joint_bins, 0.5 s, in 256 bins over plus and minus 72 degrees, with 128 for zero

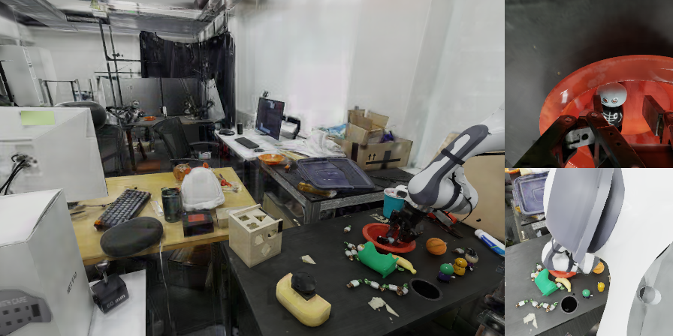R joints -58 64 19 -108 -7 178 -95, 497 -324 32, 28 10 -95, -74 65 -15, 42. Camera 250 598 603, 71 -61 -35, -65 -76 1

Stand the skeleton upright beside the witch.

128 128 128 128 128 128 128 127
